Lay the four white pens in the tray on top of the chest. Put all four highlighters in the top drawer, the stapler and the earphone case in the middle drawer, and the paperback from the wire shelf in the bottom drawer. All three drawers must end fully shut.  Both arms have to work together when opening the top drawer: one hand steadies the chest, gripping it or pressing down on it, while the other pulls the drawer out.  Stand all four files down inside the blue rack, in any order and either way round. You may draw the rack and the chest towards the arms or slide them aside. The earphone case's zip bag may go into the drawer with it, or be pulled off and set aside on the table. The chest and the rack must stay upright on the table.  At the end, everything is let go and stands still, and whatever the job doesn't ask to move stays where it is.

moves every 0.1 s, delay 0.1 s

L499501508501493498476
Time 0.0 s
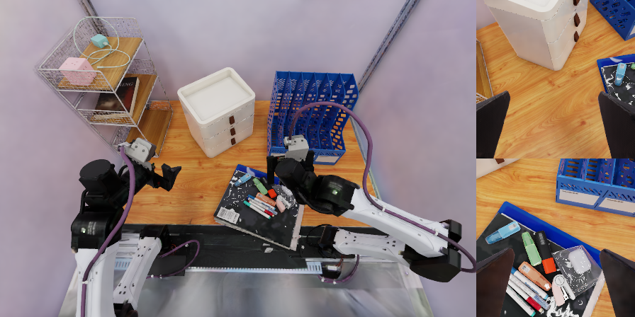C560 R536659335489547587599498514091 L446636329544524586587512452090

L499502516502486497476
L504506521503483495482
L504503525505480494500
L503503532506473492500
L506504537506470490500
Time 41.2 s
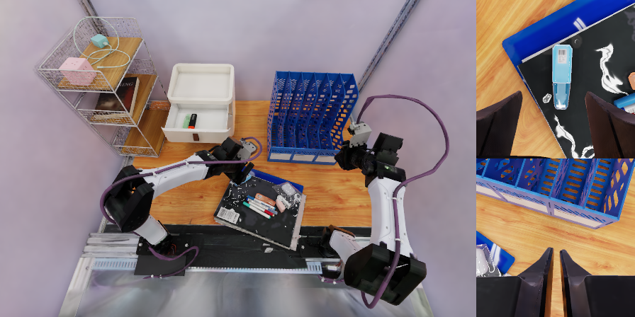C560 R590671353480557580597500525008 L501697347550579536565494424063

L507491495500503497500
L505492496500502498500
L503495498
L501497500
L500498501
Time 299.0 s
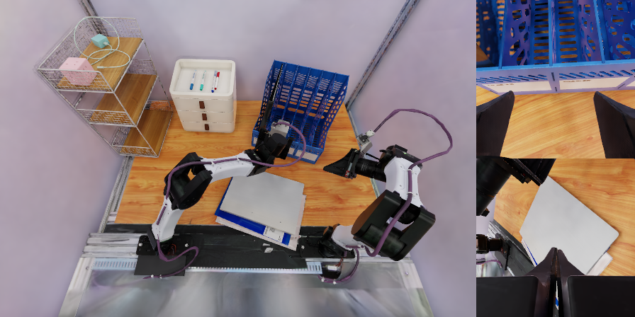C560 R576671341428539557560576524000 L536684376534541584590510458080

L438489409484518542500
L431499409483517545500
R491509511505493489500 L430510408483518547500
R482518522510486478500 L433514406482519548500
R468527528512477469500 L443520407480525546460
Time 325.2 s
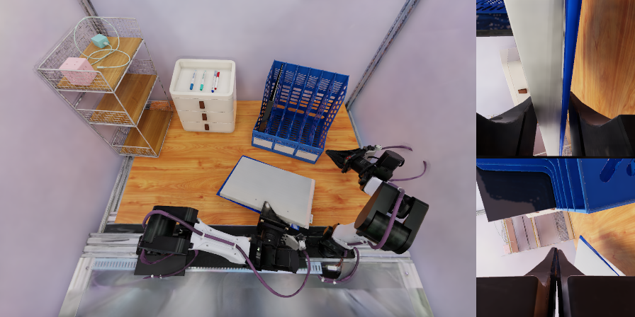C560 R585674362449520584505598479000 L525685309534527590491596475026

R502497502503499497500
hold
hold
R499502499
R498503498
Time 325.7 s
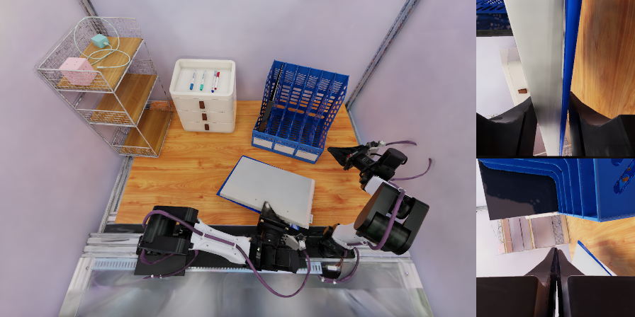C560 R586672364450518585510598485000 L525685309533527590490596475026

R498502499
R498503499 L500498500
R498502499 L500497500
R499502499 L500497500
R499502499 L500497500
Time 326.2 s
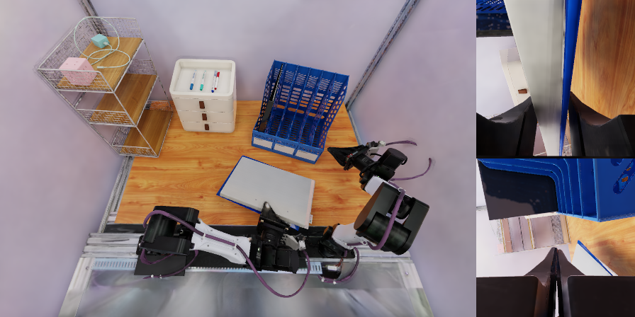C560 R586672363450518585510598484000 L525686309533527590490596475026

R499501499 L500498501
L500498500
L500498500
L500498500
L500498501
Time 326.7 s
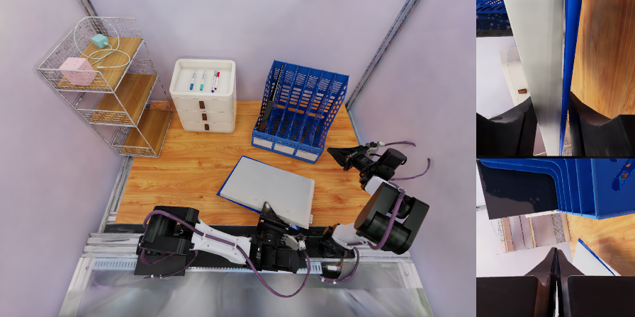C560 R586672363449519584509598484000 L525686309533527590490596475026

L498485497496497489490
L496473493493494478490
L499458491489492467490
L500445490488492460490
L502435494488493456490
L503432499489494455490
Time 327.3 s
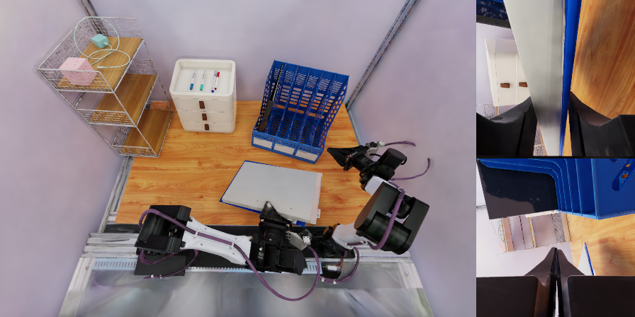C560 R586672363449519584509598484000 L527675307535525590524591466026

L504435508490494455490
L507437515490495454490
L509438524490496452490
L510436533491497450490
L509436539492499450490
